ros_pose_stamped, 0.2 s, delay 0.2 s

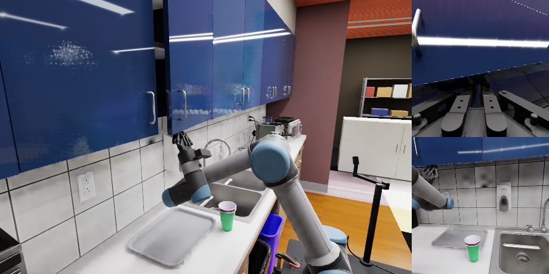R 577 125 577, 51 -26 82, 3 -95 -32, 7. Camera 44 898 746, 45 -86 -22, -88 -47 0
pose: {position: {x: 0.5775, y: 0.1253, z: 0.5768}, orientation: {x: -0.261, y: 0.155, z: -0.951, w: 0.058}}
gripper: {position: 0.0068}

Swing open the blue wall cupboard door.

pose: {position: {x: 0.4854, y: 0.1036, z: 0.5797}, orientation: {x: -0.258, y: 0.155, z: -0.952, w: 0.060}}
gripper: {position: 0.0067}
